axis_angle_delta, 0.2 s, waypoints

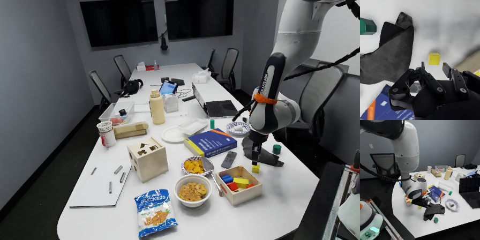R 377 -169 58, 2 -1 -100, -31 95 -1, 51. Camera 91 546 618, 66 -62 -42, -71 -70 -9

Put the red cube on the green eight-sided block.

position: -0.5 2.4 3.3; rotation: -0.03 -0.19 -0.98 11.2; gripper: 4.9
